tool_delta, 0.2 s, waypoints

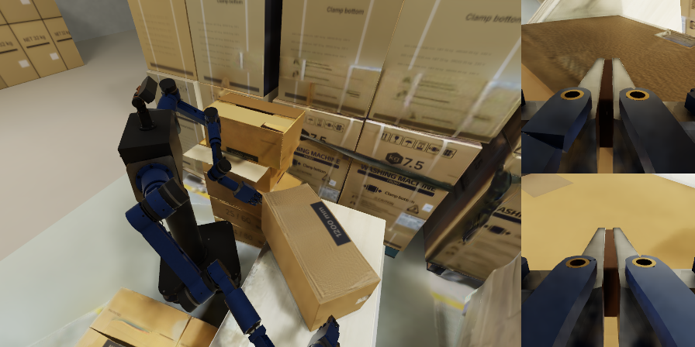R 254 945 288, 45 66 60, -65 70 -28, 0. L 22 951 839, 72 69 6, 63 -69 35, 0. Camera 1150, 0 66 75, 100 0 0

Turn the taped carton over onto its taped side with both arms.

R487505503500496500500 L494503505500497500500
